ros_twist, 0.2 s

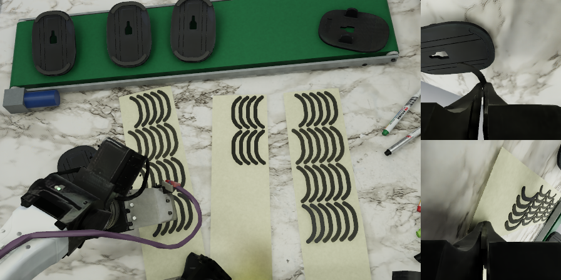R 129 116 14, 35 60 -72, 49 54 69, 0. L 201 287 62, 29 17 -94, -93 -20 -32, 5. Camera 4 0 852, 38 10 -92, 4 -99 -9

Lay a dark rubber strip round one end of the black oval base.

right_twist: {linear: {x: 0.000, y: 0.000, z: 0.000}, angular: {x: 0.00, y: 0.00, z: 0.00}}
right_gripper: {position: 0.000}
left_twist: {linear: {x: 0.004, y: 0.006, z: -0.031}, angular: {x: 0.00, y: 0.00, z: 0.00}}
left_gripper: {position: 0.000}
